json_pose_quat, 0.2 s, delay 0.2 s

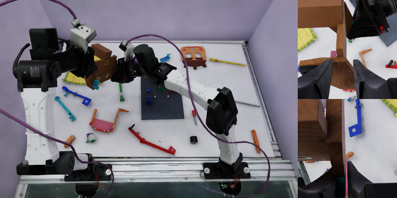R 347 187 229, 30 88 -38, 69 -47 -55, 8. L 290 236 391, 68 -48 -55, -59 -81 -3, 27. Camera -164 54 954, 49 -2 -87, -2 -100 1
{"right": {"position": [0.347, 0.187, 0.229], "rotation": [0.452, -0.792, -0.246, -0.328], "gripper": 0.008}, "left": {"position": [0.290, 0.236, 0.391], "rotation": [0.134, 0.836, -0.280, 0.453], "gripper": 0.027}}

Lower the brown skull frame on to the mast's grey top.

{"right": {"position": [0.347, 0.185, 0.228], "rotation": [0.449, -0.794, -0.246, -0.328], "gripper": 0.000}, "left": {"position": [0.302, 0.233, 0.387], "rotation": [0.135, 0.838, -0.268, 0.456], "gripper": 0.026}}
